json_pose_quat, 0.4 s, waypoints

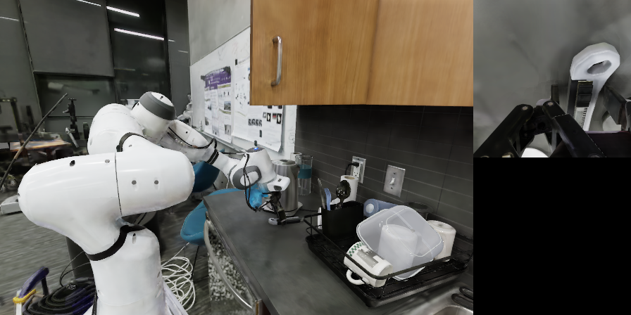R 643 128 17, 31 -18 -93, 53 85 1, 51. Camera -98 -408 519, 65 72 -24, 74 -67 -1
{"arm": {"position": [0.643, 0.128, 0.017], "rotation": [0.179, 0.272, 0.945, -0.044], "gripper": 0.051}}

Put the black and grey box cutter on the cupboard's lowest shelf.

{"arm": {"position": [0.645, 0.125, 0.015], "rotation": [0.186, 0.275, 0.942, -0.055]}}
